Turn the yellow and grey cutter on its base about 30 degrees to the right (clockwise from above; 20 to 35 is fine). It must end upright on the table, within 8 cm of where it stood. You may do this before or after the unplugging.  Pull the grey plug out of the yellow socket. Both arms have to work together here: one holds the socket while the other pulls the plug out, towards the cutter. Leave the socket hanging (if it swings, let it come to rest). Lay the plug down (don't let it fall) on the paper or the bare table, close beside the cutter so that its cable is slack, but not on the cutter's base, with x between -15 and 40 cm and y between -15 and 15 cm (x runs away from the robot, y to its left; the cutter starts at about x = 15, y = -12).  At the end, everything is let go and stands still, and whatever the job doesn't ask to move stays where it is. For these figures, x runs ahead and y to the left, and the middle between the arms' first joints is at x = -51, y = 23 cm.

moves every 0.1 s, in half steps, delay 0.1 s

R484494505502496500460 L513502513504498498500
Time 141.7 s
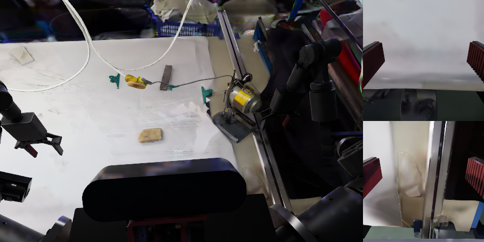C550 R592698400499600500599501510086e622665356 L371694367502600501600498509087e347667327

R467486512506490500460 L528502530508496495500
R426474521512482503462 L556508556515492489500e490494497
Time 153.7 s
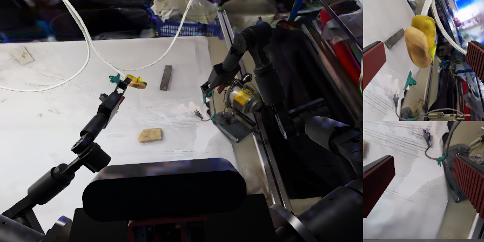C550 R532681439486593534593500538063e589652371 L441665432518526595544412516085e370685306

R592406481498482500500
R609424488498482500500
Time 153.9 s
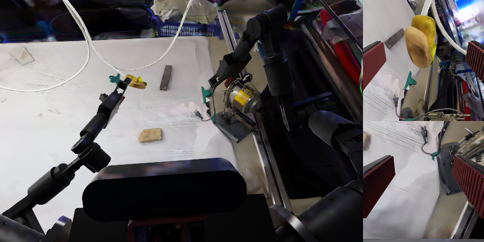C550 R539670436484593532590500545063e592646374 L441665432518526595544412516085e370685306

R625450497498482500500
R632470504498480500500
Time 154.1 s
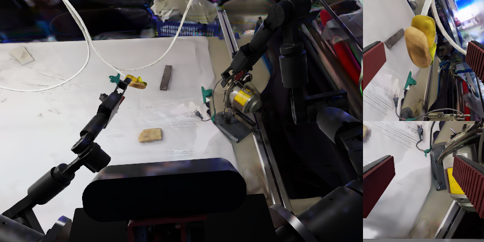C550 R550663436481593531586500552063e599643376 L441665432518526595544412516085e370685306

R632486508498482498500
R626492509496484498500
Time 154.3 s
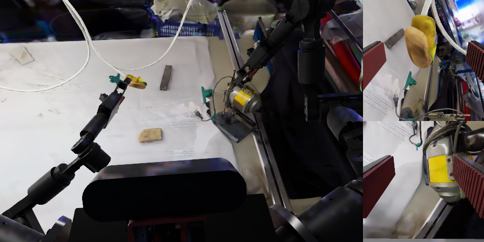C550 R560660436479593529582500557063e607642377 L441665432518526595544412516085e370685306

R592496507496490500500
R560498504498496500500
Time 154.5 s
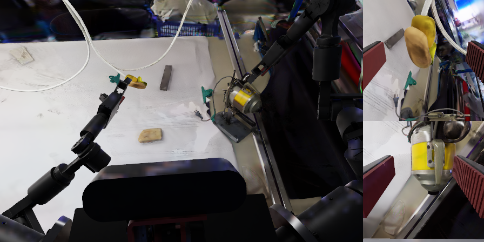C550 R575659437478594527578500563063e617640376 L441665432518526595544412516085e370685306

R528500502
R508500499e516496497
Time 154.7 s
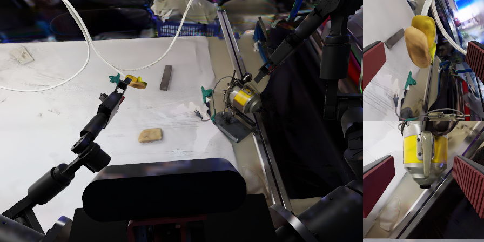C550 R579659437478594526577500564063e620639375 L441665432518526595544412516085e370685306

hold
hold
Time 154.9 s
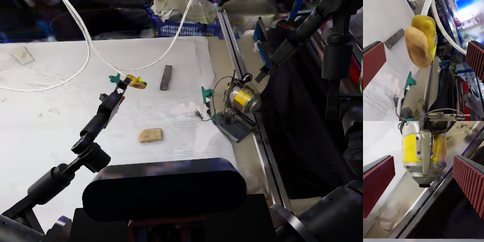C550 R580659437478594526577501564063e621639375 L441665432518526595544412516085e370685306

hold
hold
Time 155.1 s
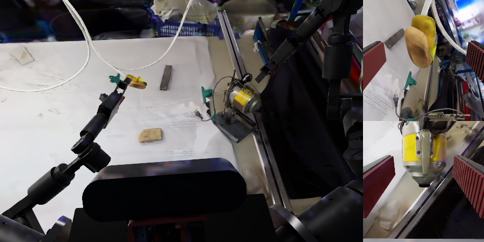C550 R580659437478594526576500564063e622638375 L441665432518526595544412516085e370685306

R498516504500500500475
R495530508500500500475
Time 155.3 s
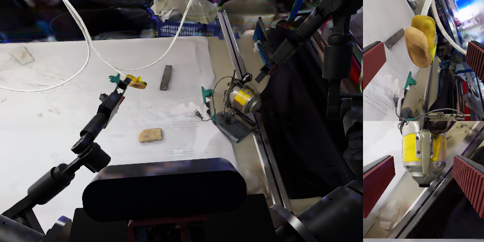C550 R580659437478594526577501564060e622639375 L441665432518526595544412516085e370685306

R491556513500500500483
R489576519
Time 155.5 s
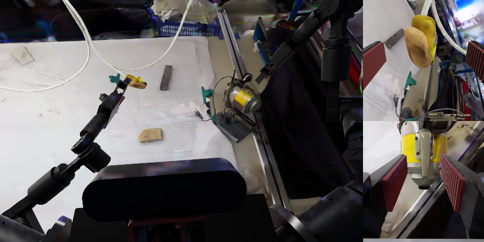C550 R580661438477594526577501564037e622640374 L441665432518526595544412516085e370685306

R487574517
R489562513498502500500
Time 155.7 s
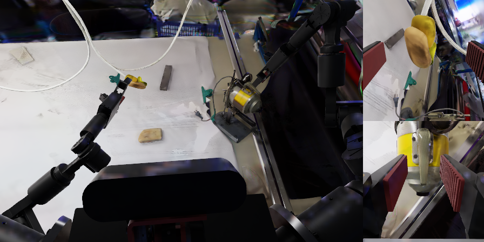C550 R578670441478594526577500564037e622645372 L441665432518526595544412516085e370685306

R491548509
R491540507
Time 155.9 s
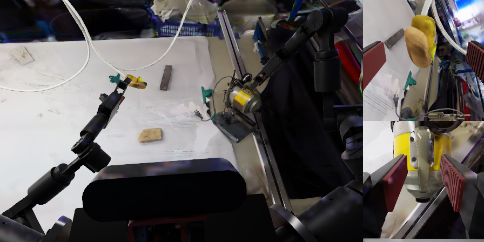C550 R577676442478594526577501564037e621648370 L441665432518526595544412516085e370685306

R494522504500500500463
R498506500500500500463
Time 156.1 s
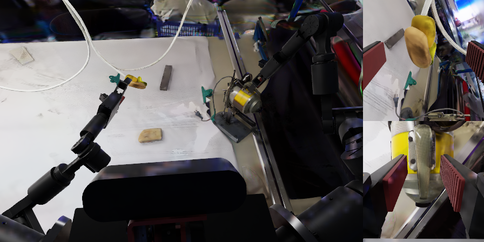C550 R576679443478594526577501564031e621650369 L441665432518526595544412516085e370685306

R500500500500500500475
R500500500500500500485
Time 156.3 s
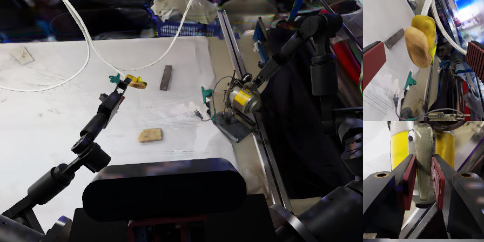C550 R576680443478594526577501564016e621650369 L441665432518526595544412516085e370685306

R500500500500500500485
R500500500500500500485
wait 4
R498496502500504500490
R494492504500510500490
R492494505500514500490
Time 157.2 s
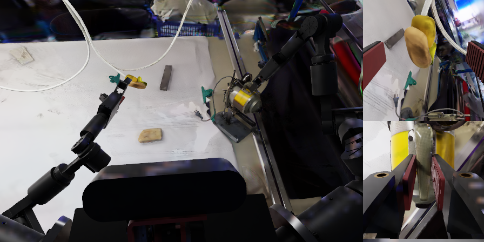C550 R576680443478594526577501564016e621650369 L441665432518526595544412516085e370685306

R492496505500516500490
R492496505500518502490
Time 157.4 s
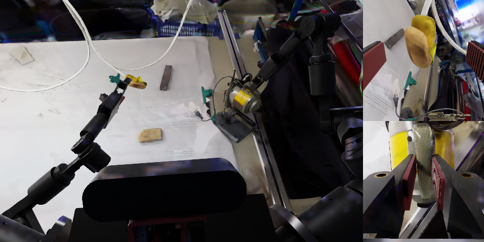C550 R576680443480594526581500559017e619650369 L441665432518526595544412516085e370685306

R489498507500518502490
R491498507500518500490
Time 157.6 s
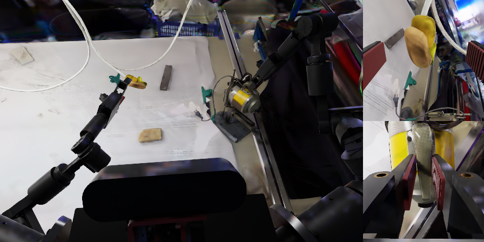C550 R575680443481594527584501555017e618650370 L441665432518526595544412516085e370685306

R493498508500518500490
R495498510500518500490
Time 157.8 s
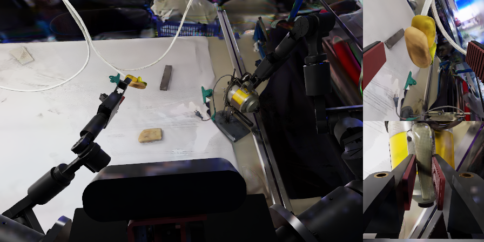C550 R574680444483595528587501550017e616650370 L441665432518526595544412516085e370685306

R497498510500518502490
R497498510502518502490
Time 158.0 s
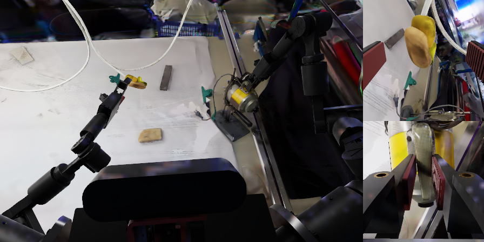C550 R573680444485595529589500546017e615651370 L441665432518526595544412516085e370685306

R497500508500520500490
R499500510500520500490
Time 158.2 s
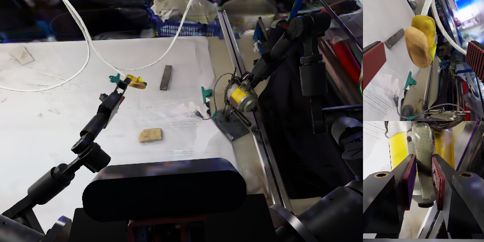C550 R573680445486594530591500541017e614651371 L441665432518526595544412516085e370685306

R501498510500518500490
R501500510500520500490
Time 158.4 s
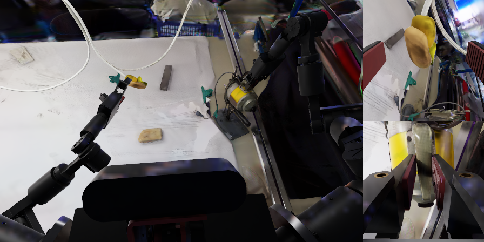C550 R572680445488595530593500536017e612651371 L441665432518526595544412516085e370685306

R503500510500520500490
R503498510500518502490
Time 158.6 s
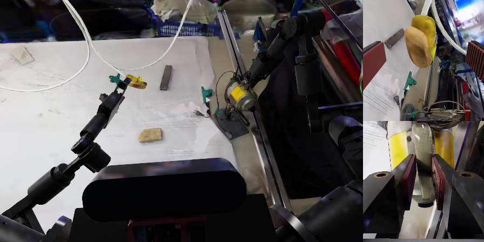C550 R572680446490595531595500530017e611650371 L441665432518526595544412516085e370685306

R503500510500518502490
R505500510500520500490
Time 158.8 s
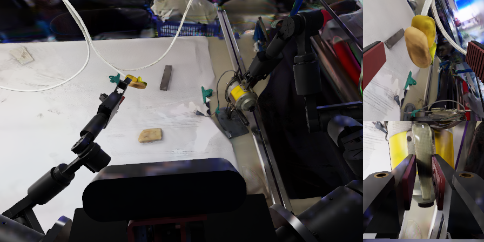C550 R573680447492595531597500525017e610650372 L441665432518526595544412516085e370685306

R505500508500520500490
R505498508502518500490
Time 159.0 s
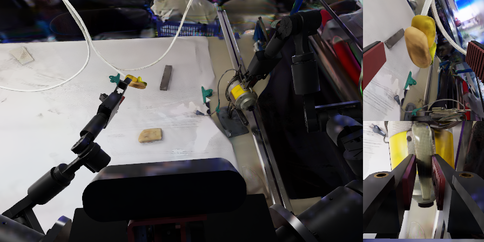C550 R573680448494595532598500519017e608650372 L441665432518526595544412516085e370685306

R504500506502516500490
R504500504500510500490
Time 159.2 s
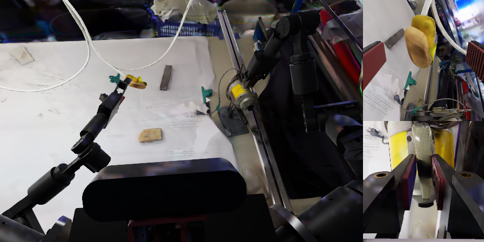C550 R573680449495594532599500514017e607650372 L441665432518526595544412516085e370685306

R504500502
hold
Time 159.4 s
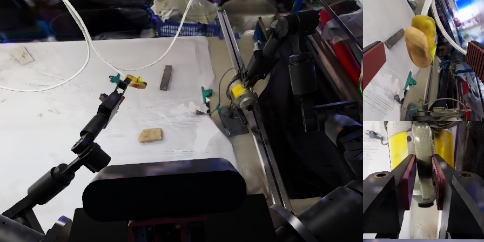C550 R573680449496594533599500512017e607650372 L441665432518526595544412516085e370685306

hold
hold
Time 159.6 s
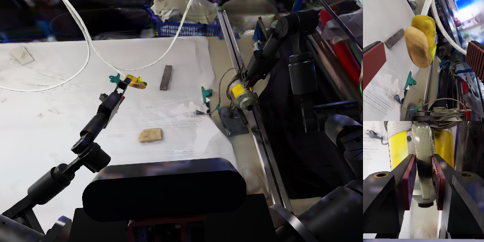C550 R573680449496594533599500512017e607650372 L441665432518526595544412516085e370685306

hold
R502498502500502500540
R500498500500500500540
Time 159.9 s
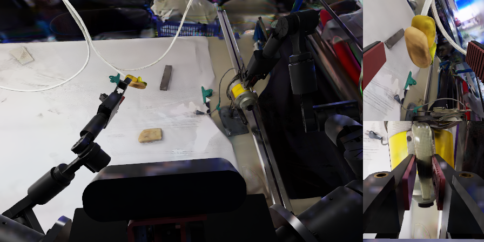C550 R573680449496594533599500510018e607650372 L441665432518526595544412516085e370685306

R502498500500498500540
R498500498500498500520
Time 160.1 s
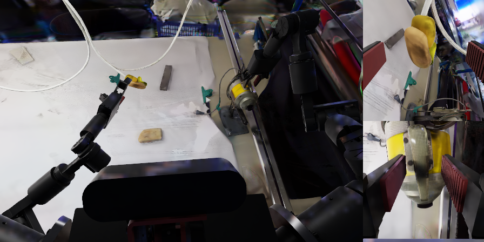C550 R574680449497594533600500509039e607650372 L441665432518526595544412516085e370685306

R498484494500498500506
R499468488
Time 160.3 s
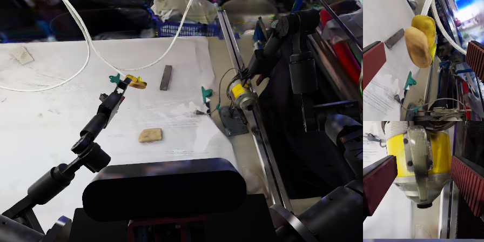C550 R574679449497594533600500509058e607649373 L441665432518526595544412516085e370685306

R502438478
R502416472
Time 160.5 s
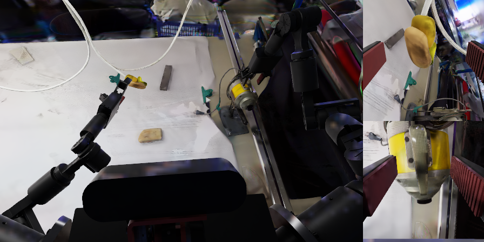C550 R574675447497595532600500509059e607647374 L441665432518526595544412516085e370685306

R500428478
R499450484
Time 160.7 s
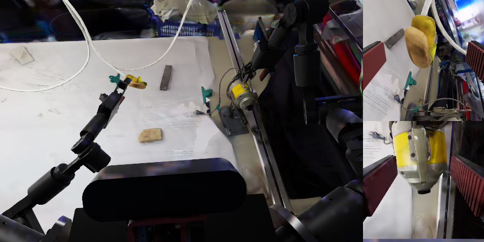C550 R574667445497594533600500510059e606643376 L441665432518526595544412516085e370685306

R501476492
R500492498
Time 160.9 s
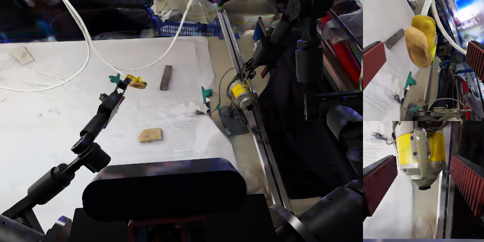C550 R574663444497594533600500510059e606641377 L441665432518526595544412516085e370685306

hold
hold
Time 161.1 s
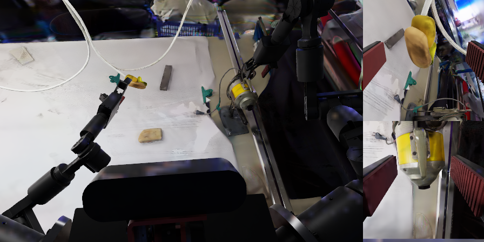C550 R575663443497594533600500510059e606641377 L441665432518526595544412516085e370685306

hold
hold
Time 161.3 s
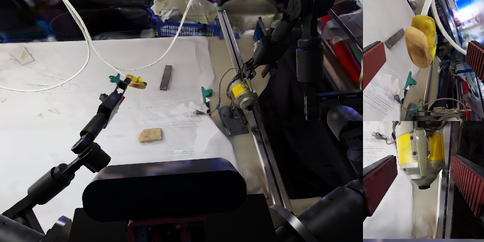C550 R575663443497594533600500510059e606641377 L441665432518526595544412516085e370685306

hold
hold
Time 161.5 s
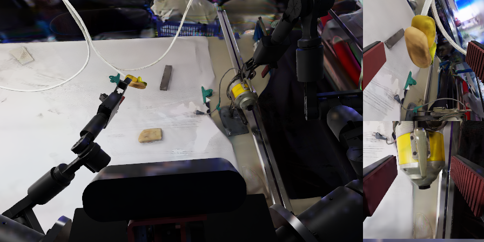C550 R575663443497594533600500510059e606641377 L441665432518526595544412516085e370685306

hold
hold
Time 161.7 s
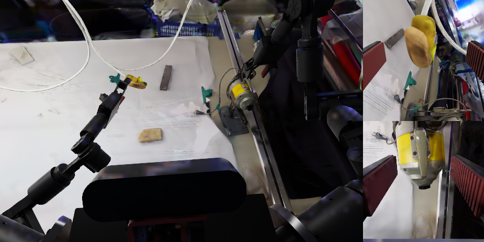C550 R575663443497594533600500510059e606641377 L441665432518526595544412516085e370685306

hold
hold
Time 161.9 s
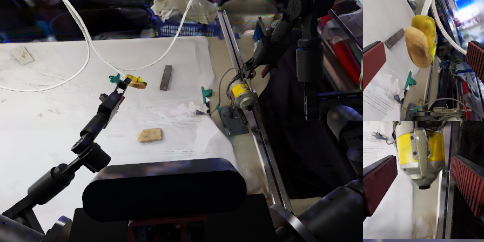C550 R574663443497594533600500510059e606641377 L441665432518526595544412516085e370685306

hold
hold
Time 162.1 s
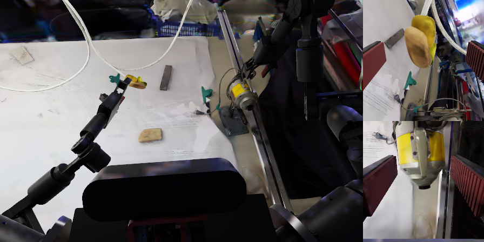C550 R574663443497594533600500510059e606641377 L441665432518526595544412516085e370685306

done
